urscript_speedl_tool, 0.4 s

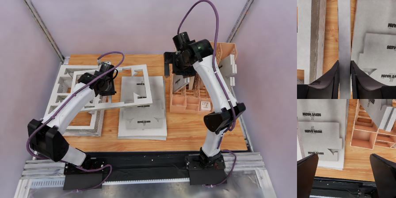R 137 645 499, -13 88 46, 99 11 7, 84. L -187 746 464, -5 83 56, 99 -2 12, 13. Camera 936, 1 87 49, 100 -2 0

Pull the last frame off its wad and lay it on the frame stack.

speedl(in_tool([0.000, 0.001, 0.001, 0.00, 0.00, 0.00]), a=5) # right
rq_move(2) # right
speedl(in_tool([0.010, -0.048, 0.010, 0.44, -0.01, -0.54]), a=5) # left
rq_move(255) # left
